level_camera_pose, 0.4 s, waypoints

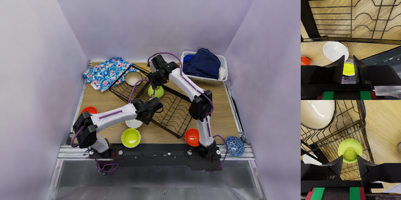R 44 800 566, -31 88 35, 81 6 58, 50. L -31 838 338, 8 93 35, 86 11 -50, 30. Camera 949, 1 87 49, 100 -1 0
R511700392469588535581506558050 L492710335508593535586511450030

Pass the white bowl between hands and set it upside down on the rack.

R514701392474590536582501557007 L489711334502594535587516453030
